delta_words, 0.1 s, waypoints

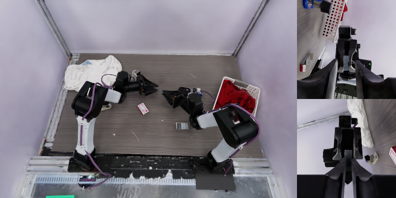R 83 813 514, -55 20 81, -4 96 -27, 11. L 30 820 552, 96 13 25, 6 -96 28, 29. Camera 948, -1 86 50, 100 1 0

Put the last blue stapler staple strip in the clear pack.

R right 1 down 1 near 2 tipright 1 close 4 L left 29 down 6 near 10 tipaway 2 ccw 2 tipleft 7 open 1
